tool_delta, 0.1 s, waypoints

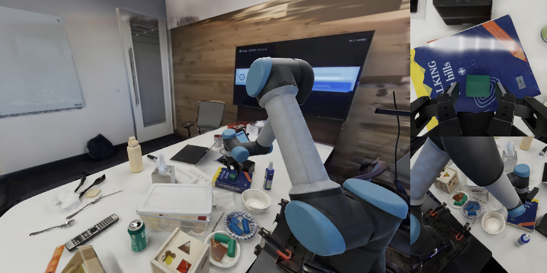R 185 572 898, 19 95 24, 75 1 -66, 53. Camera 684, 0 36 93, 100 -1 0

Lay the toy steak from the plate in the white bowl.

R505500484500500500501
